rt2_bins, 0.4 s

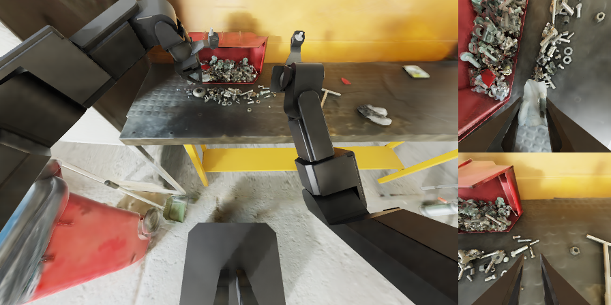R 666 -146 74, 81 -3 -58, -4 -100 -1, 26. L 681 129 77, 25 -26 -93, -95 -22 -20, 38. Base. Camera 219 23 370, 50 0 -87, 1 -100 0

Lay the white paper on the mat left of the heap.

0 128 128 128 128 128 128 189 119 148 130 126 126 186 170 128 128 128
